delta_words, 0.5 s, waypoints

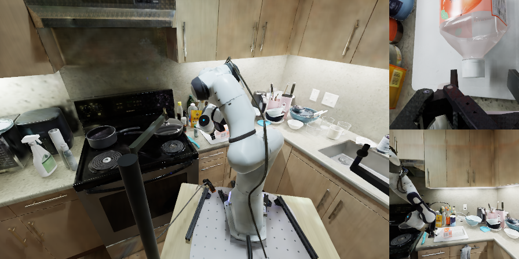R 138 727 1142, 23 70 67, 33 59 -74, 59. Camera 811, 0 52 86, 100 0 0

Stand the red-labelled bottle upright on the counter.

R right 5 down 38 away 38 tipaway 1 tipleft 1 close 1
